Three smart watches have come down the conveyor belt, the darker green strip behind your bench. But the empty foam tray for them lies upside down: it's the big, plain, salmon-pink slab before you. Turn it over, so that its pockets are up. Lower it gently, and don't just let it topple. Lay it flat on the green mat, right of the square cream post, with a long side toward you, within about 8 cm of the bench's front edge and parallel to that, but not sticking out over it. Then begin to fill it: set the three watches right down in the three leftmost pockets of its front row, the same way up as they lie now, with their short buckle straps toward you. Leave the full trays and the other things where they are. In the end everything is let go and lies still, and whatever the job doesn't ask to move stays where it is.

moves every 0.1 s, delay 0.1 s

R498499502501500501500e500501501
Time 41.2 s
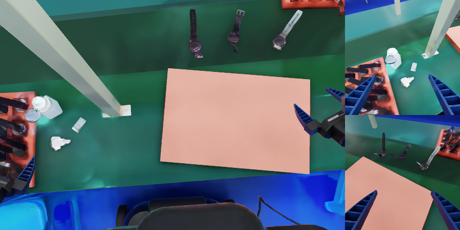C580 R600703297462558572590504544102e621651181 L397703259524556580595502470102e422683158

R493496508503500503500e500504503
R486492517506500506500e500508507
R479488525509500510500e500512511
R475484531511501513500e500515515
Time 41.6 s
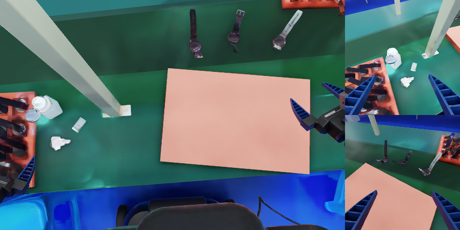C580 R595700302458550576589507545102e621653183 L397703259524556580595502470102e422683158

R474481536512503514500e499518518
R473480539513504515500e499520522
R473480542512505517500e498520526
R476485543510507517500e497520530
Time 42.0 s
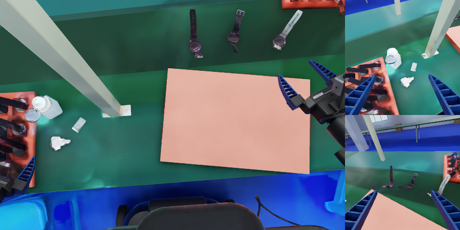C580 R583690319454523586588521542102e620661193 L397703259524556580595502470102e422683158

R477490544507509516500e496520533
R478500542503510515500e494519536
R476508541500509513500e493516539
R475520538495509510500e492513541
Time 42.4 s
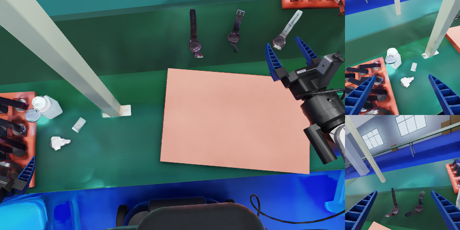C580 R574690336464509593587538530102e618669206 L397703259524556580595502470102e422683158

R472530534491509507500e491510542
R469543528487508503500e489508544
R466549520484505499500e488504543
R467552511482504495500e487501541
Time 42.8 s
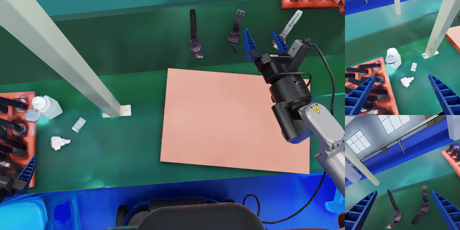C580 R563706347475525594588546511102e613672223 L397703259524556580595502470102e422683158

R469553502481502492500e487498539
R472553494481500489500e487495537
R479550489481499486500e487493535
R485545484481497485500e487492532
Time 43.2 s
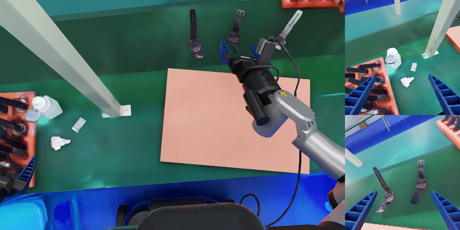C580 R553729344485554583595531497102e607670238 L397703259524556580595502470102e422683158

R492537482483497485500e488490527
R499530481485497485500e489490524
R502524482487497486500e491491520
R505517486490497488500e492492515
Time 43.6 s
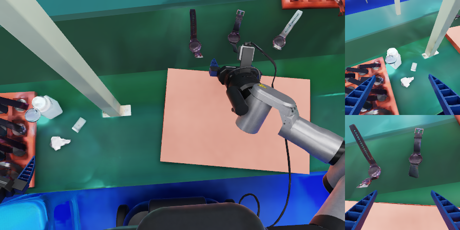C580 R552743336496574568600509497102e603667247 L397703259524556580595502470102e422683158

R504511489493498491500e495494511
R504506494496499495500e497496506
R501503498e499499502
hold
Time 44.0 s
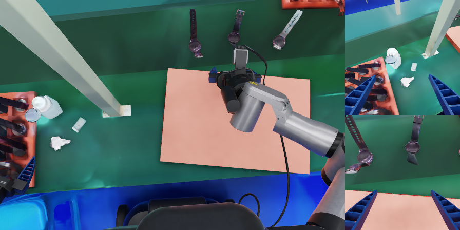C580 R553746333501578563600500499102e601665251 L397703259524556580595502470102e422683158

hold
hold
hold
R501505503500500500484
R501510506500500500484
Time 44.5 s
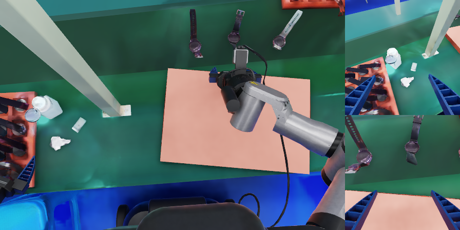C580 R553747333501578563600500499096e600666251 L397703259524556580595502470102e422683158

R500512508500500500491
R500512508
R501510507
R501510507500500500483
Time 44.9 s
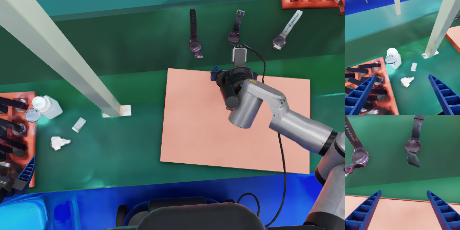C580 R554752336501578562600500499087e597668252 L397703259524556580595502470102e422683158

R500510508500500500483
R500512508500500500491
R500512508
R501510506
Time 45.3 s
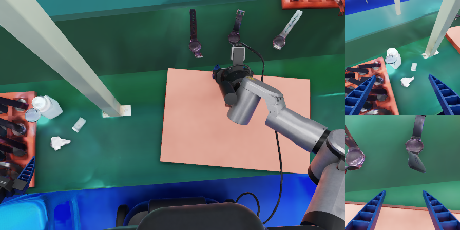C580 R553757339501578563600500499071e594669252 L397703259524556580595502470102e422683158

R501504497
R500501489
R500500490
R500500490
